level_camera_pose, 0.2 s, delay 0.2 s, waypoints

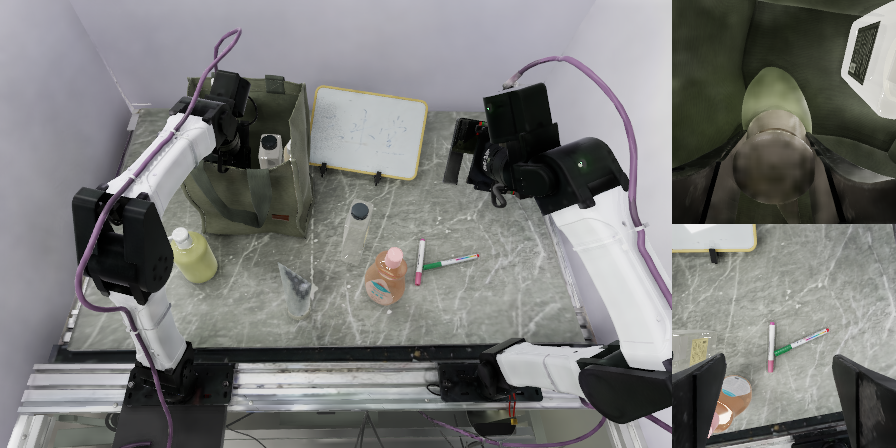R 264 530 422, 11 67 73, 99 3 -17, 88. L -212 687 546, -17 86 48, 99 14 9, 45. Camera 852, 3 86 51, 100 -4 0
R566632355511567573599503483088 L447672386483586548599514509045

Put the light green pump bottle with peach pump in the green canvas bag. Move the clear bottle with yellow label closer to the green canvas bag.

R575634355499563578600502499088 L443674385486587547599511508000
